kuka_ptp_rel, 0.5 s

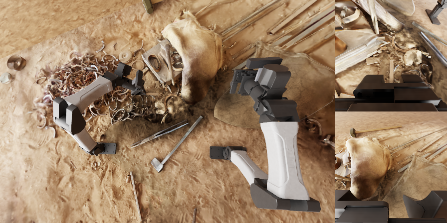R joints 1 71 71 -42 0 -1, 329 -382 209, 73 1 -69, 2 -100 1, 74. L joints -27 123 88 -39 42 53, 352 115 12, -11 -69 -72, -99 -1 16, 9. Camera 119 -126 794, 15 11 -98, 2 -99 -11

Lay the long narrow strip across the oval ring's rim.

L: PTP_REL {A1 -0.78, A2 -2.46, A3 4.41, A4 -0.54, A5 -4.64, A6 -10.60}
L: GRIP(0.0)
